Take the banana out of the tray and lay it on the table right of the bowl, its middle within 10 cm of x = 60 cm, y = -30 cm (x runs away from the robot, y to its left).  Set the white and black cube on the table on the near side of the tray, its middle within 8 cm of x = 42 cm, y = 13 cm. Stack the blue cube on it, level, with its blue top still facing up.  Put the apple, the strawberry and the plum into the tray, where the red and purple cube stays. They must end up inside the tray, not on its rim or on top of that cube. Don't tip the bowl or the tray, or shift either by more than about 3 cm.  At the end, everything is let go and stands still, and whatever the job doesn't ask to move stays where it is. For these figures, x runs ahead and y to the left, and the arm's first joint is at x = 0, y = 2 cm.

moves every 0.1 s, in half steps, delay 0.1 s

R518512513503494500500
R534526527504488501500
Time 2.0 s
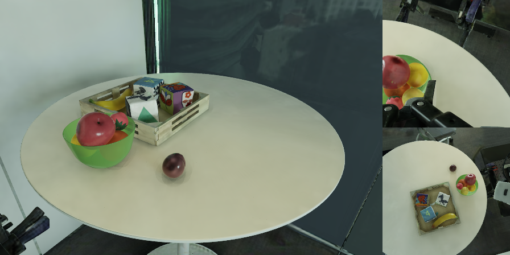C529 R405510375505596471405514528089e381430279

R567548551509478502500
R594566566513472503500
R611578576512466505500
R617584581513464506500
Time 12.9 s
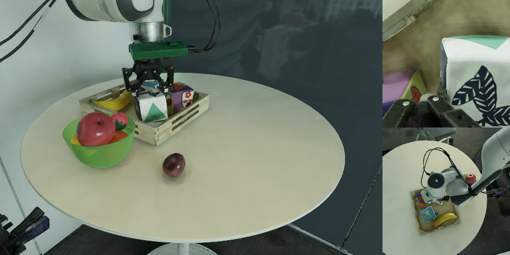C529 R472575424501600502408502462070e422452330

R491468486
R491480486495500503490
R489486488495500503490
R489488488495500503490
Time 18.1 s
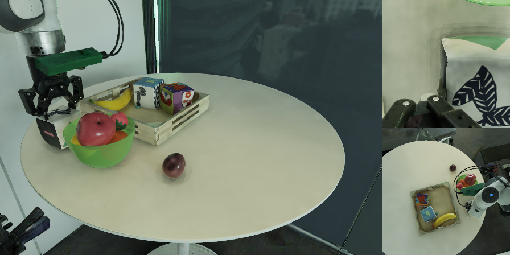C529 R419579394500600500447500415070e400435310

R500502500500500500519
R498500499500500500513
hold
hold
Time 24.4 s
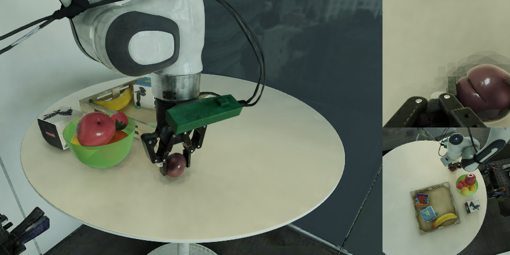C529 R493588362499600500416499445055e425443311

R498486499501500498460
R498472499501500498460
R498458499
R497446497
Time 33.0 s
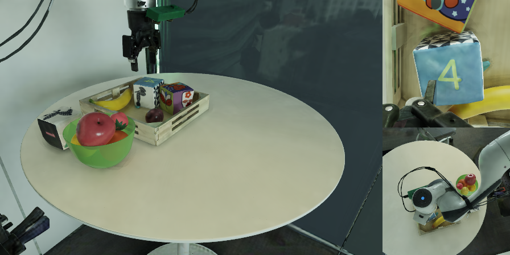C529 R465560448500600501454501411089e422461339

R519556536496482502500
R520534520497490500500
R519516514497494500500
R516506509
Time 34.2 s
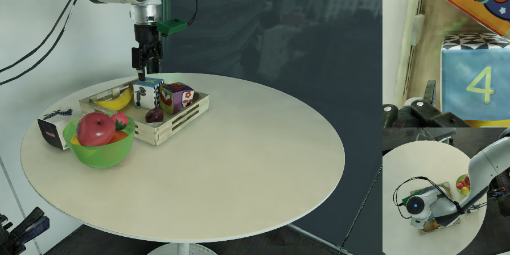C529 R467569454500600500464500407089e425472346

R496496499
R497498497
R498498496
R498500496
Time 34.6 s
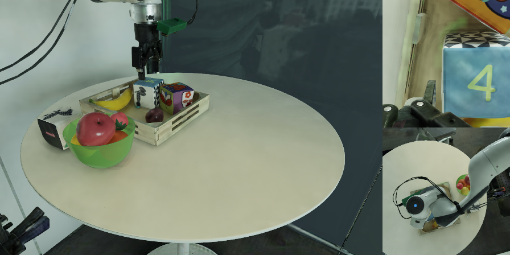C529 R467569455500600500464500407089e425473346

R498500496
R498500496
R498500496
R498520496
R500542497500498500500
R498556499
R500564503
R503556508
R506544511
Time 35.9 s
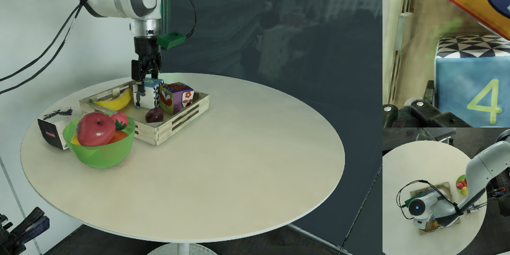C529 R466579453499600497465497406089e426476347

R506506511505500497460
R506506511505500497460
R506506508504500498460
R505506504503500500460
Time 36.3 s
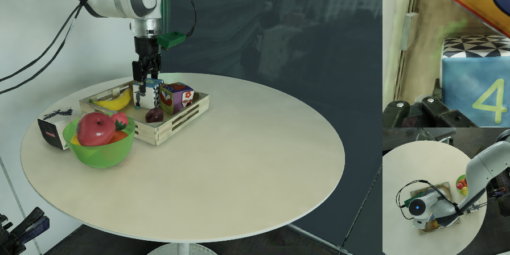C529 R466578454499600499465499406074e426476347

R503498500501500498460
R501490498500500500460
R498476499500500500460
R498462499
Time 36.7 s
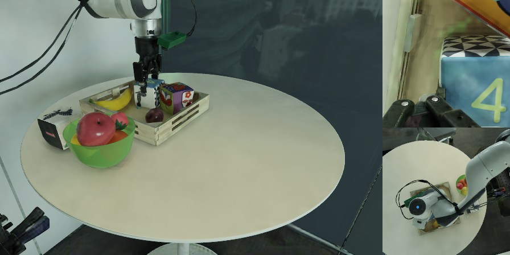C529 R467578455500600500465500406071e426476347

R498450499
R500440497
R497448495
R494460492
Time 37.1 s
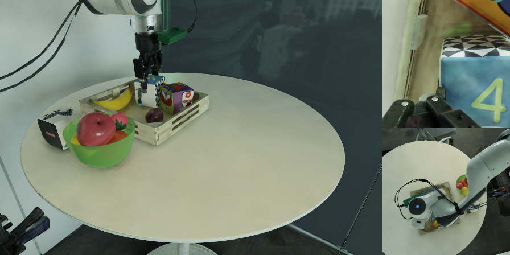C529 R468574456501600502465502406071e426475347

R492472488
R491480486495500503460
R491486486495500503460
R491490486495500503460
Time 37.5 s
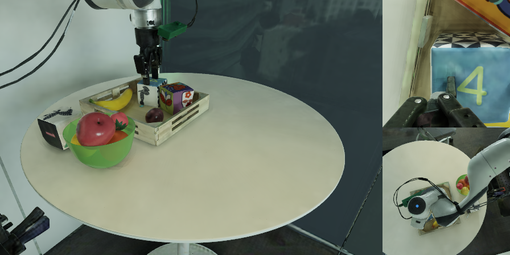C529 R468572456502600501465502406048e426473346

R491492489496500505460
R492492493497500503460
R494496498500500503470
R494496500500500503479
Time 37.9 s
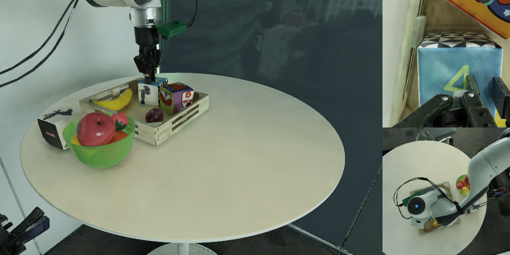C529 R467571454501600500465500406011e426473346

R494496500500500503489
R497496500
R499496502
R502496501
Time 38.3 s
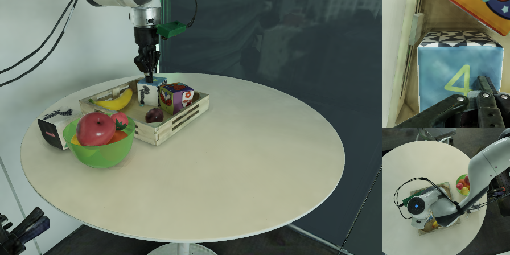C529 R467571454500600500465500406000e426473346

hold
hold
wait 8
R504496511500500500540
R509492524500500500540
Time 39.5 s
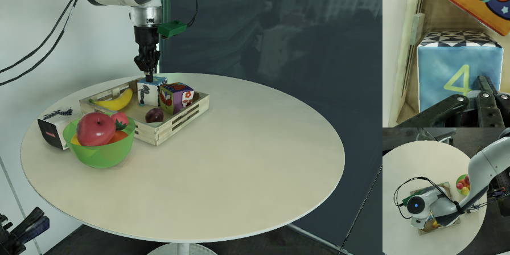C529 R467570454500600500465500406003e426473346

R512490532500498500540
R515494540501498498540
R512506535501500498540
R508514528501500498540
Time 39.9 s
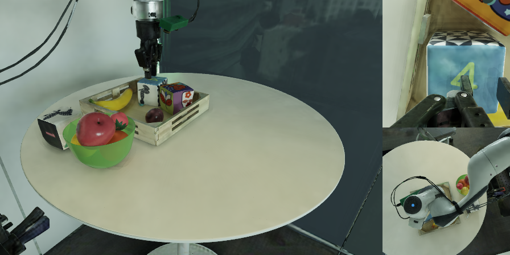C529 R468566457499600500465499406041e426474347

R504518522501500498540
R503518518500500497539
R502516515498500499530
R502514513500500497520
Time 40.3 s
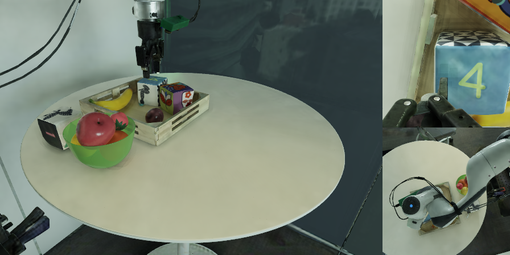C529 R469567458499600500465499406078e426477348

R504512511500500497511
R505510507
R507504504
R507500501
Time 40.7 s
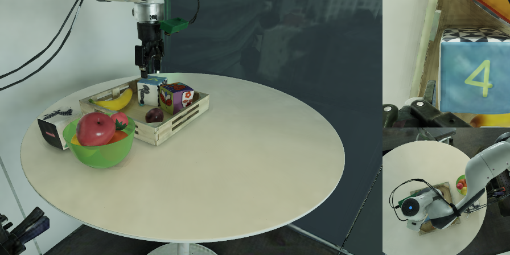C529 R468569459499600500466500406089e426479349

R507498498
R504498495
R501498496
R498498496
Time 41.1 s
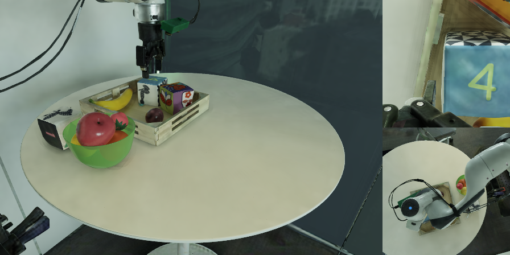C529 R469569460500600500466500406089e426480350

R498498496
R498498496
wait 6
R501506498
R503514500500504500500
R502524501
R502532501
R499540504
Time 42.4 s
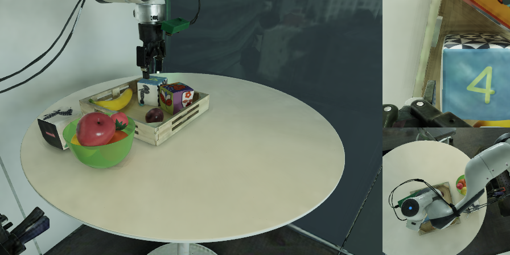C529 R469570459500600499465499406089e426480350

R500542506
R501534508
R502532513
R502530515
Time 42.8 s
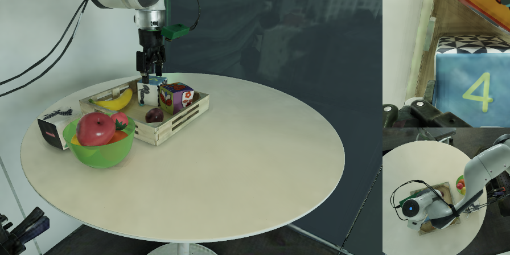C529 R469573458499600497465497406089e426481350

R502530515
R502534515506502500500
R502536515
R504532517507500498500
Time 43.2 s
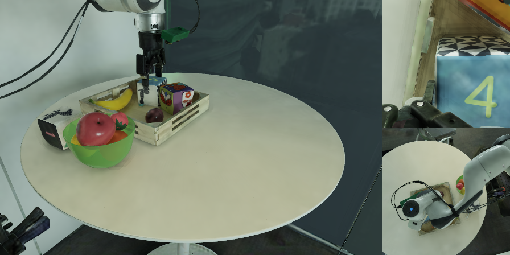C529 R469576458499600497465497406089e426482350

R504526517507500498500
R505520515507502498500
R504514514507502498500
R504512514506502500500
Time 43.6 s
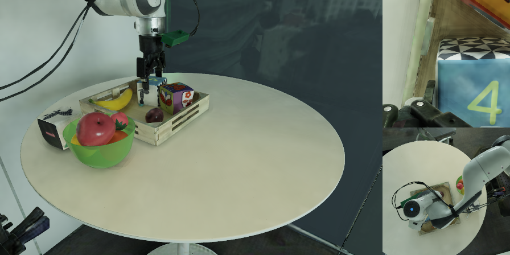C529 R469578458499600497465497406089e427483351

R504512514
R502512513
R502512513
R502510510
R500506506
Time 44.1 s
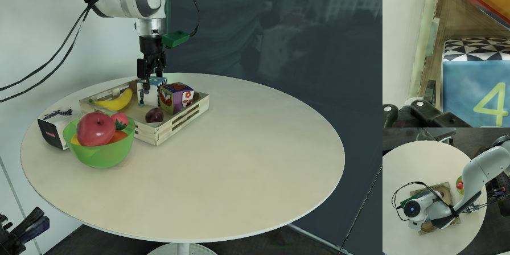C529 R469579459500600499464499407089e427484351

hold
hold
hold
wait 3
R500498500500500500460
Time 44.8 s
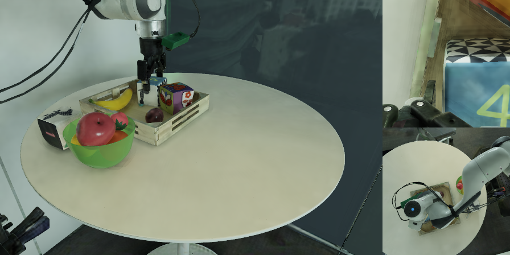C529 R469580460500600500464500407089e427484351

R500498500500500500460
R500500500500500500460
R498500499500500500460
R498502499500500500460
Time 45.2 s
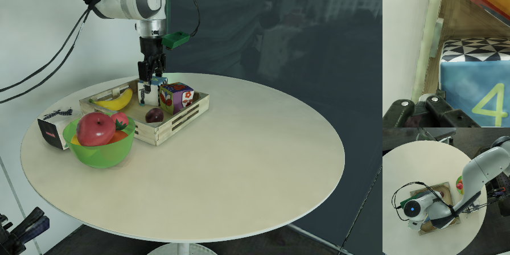C529 R470579460500600500464500407071e427484351

R498502499500500500460
R498502499500500500460
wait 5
R498500499
hold
R498498499
R498490499
R498484499
R498470499
R498456499
R500444497
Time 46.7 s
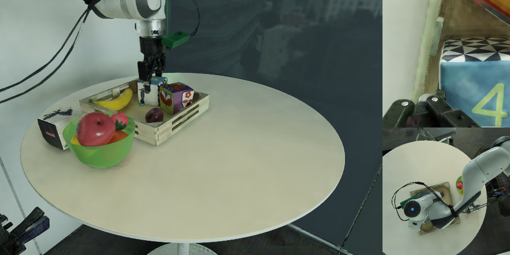C529 R469579460500600500464500407071e427484351

R500438494
R499450492
R499464489
R499476489
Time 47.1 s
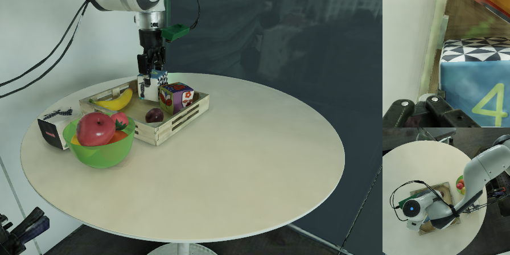C529 R470573461501600502464502407071e426482350

R498482487
R498484487
R498484487
R496484489
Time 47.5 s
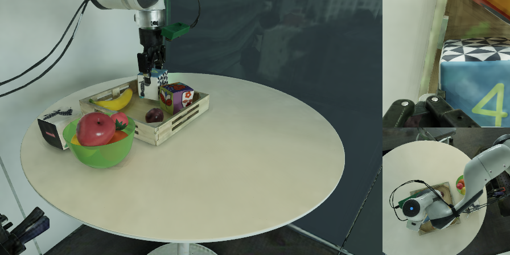C529 R470573461501600501464501407071e426481350

R498486493
R498492496
hold
hold
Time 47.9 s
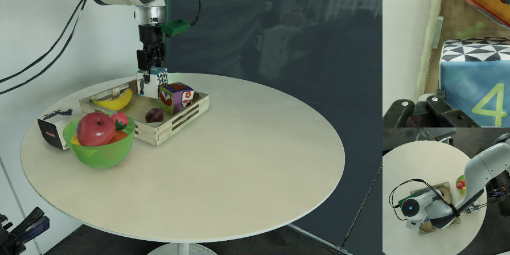C529 R470570460500600500464500407071e426480350

R499504502
R499504502
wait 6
R499478502
R500452503
R489412485
R479376469500502500490
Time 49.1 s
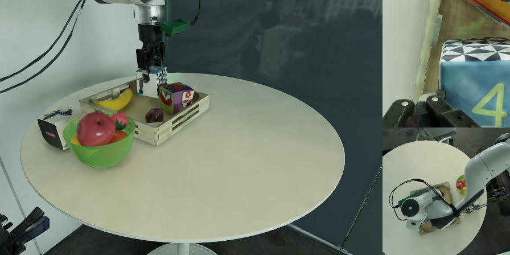C529 R469568460500600500464500407071e426477348

R454374434500504500490
R431388400498508499490
R413424368496510499490
R403452349497512497490
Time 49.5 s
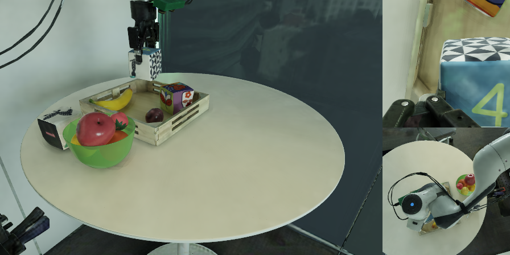C529 R461551453498600500462499407071e422464341

R403478341498514496490
R399494332498516496490
R401506328501516496490
R402502335502516494490
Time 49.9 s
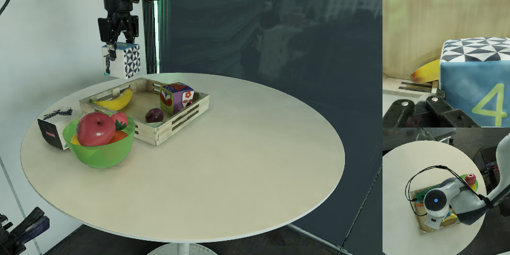C529 R446548434497600498458497410071e413446326

R408496340505516494490
R410490347507516492490
R412492351507514492490
R414498356508514494490
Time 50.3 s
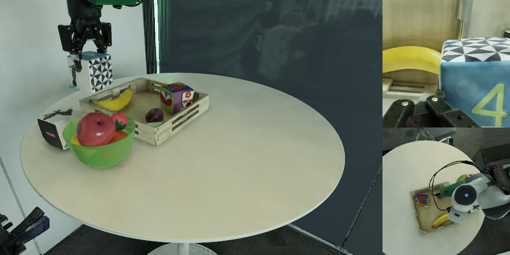C529 R433550415497600496453495412071e403436312

R426516375509514492490
R439530394509512492490
R463538433509510492490
R482538466509506492490
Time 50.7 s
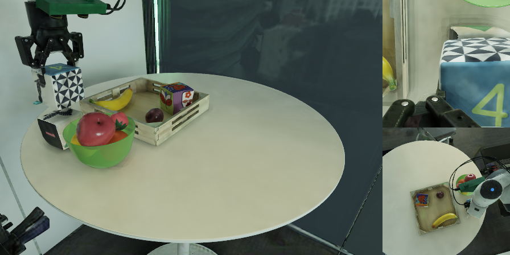C529 R421554396497600496448495414071e393431299

R497528495510504495490
R502518510508504497490
R504506517508504497490
R506500521508502497490
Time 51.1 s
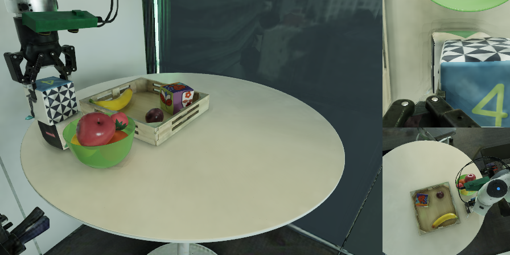C529 R419560391498600497447496415071e391431296

R504496522508502497490
R504496522508502497490
R504496522505502497490
R504494520505502497490
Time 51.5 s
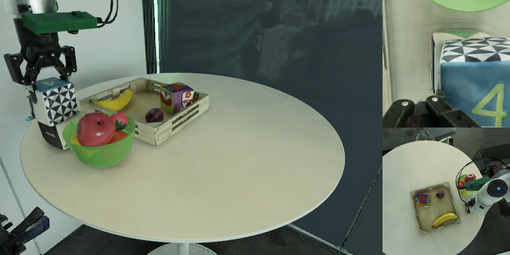C529 R419560391499600498447497415071e391431296

R503496518
R501496514
R502498510
R503498505
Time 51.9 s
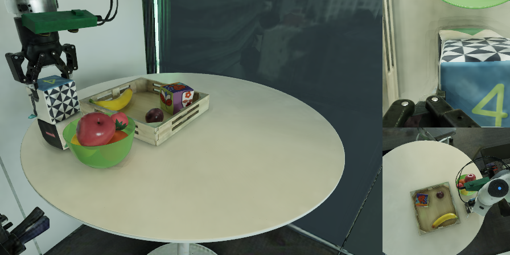C529 R419559393499600500446499416071e391431296

R505500504
R505500504
R503500503
hold
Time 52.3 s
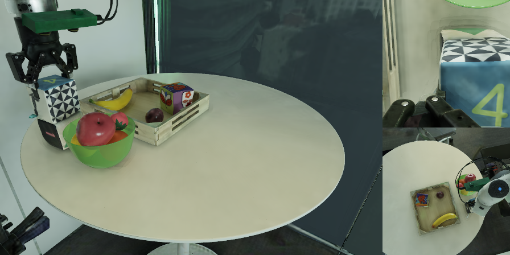C529 R419559394500600500446500416071e391431297

hold
hold
hold
hold
R501498498500500500518
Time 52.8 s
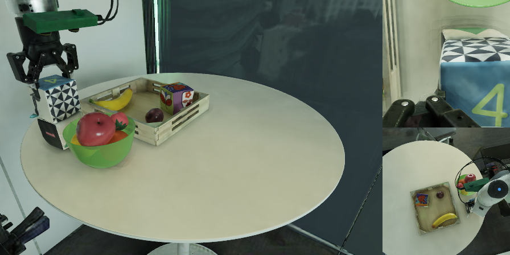C529 R419559394500600500446500416071e391431297

R500498497500500500518
R500498497500500500518
R498498499500500500512
R498474499
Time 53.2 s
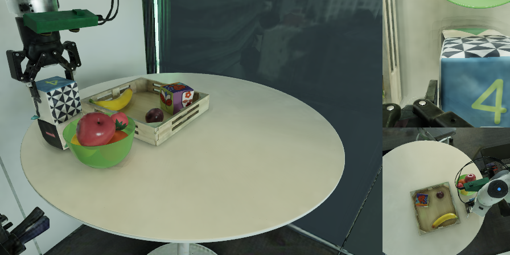C529 R420559394500600500446500416089e391431297

R498448499
R502406504500506500500
R505372507499512502500
R515386529497532503468
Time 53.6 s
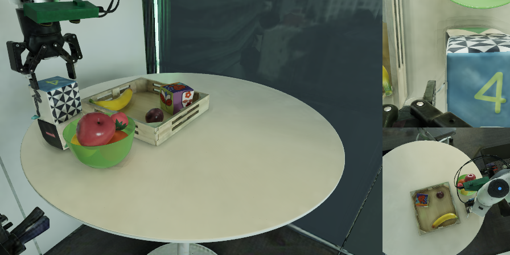C529 R421551396501600500444500417089e390431295

R520414550498550506468
R527466566496564507471
R535508576494570510481
R543542585492572512491
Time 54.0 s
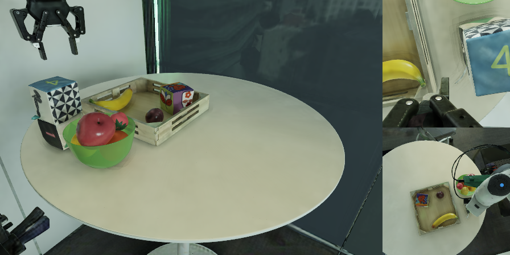C529 R424539402501600501426501433062e391431295

R546560590491572513500
R547568595492572512500
R548568597492572512500
R546568599495572512500
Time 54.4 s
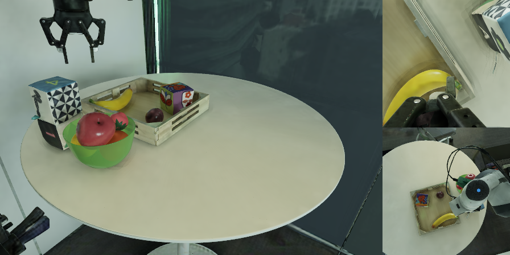C529 R432547415496600499405495469057e402435310

R548568600496572510500
R547574602499572510500
R545580603501572508500
R539590601502568507500
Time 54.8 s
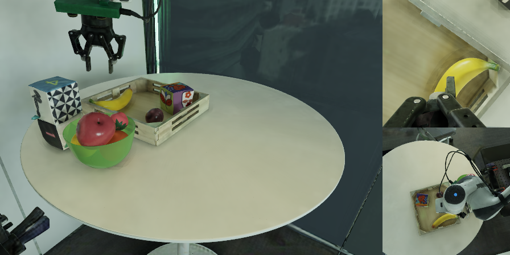C529 R440557428491600500401491507057e411443323

R536600595502564507500
R525592575502546507500
R515580556502532504500
R507550538502518504500
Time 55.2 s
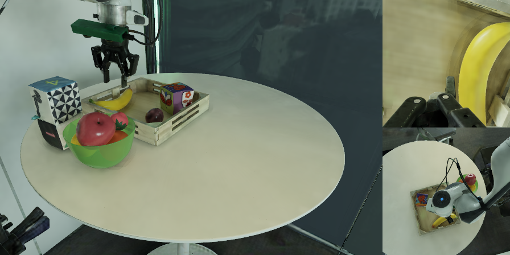C529 R444570437490599502405489531057e417452332

R499522526503510503500
R497504519503506503500
R497496513
R495496509
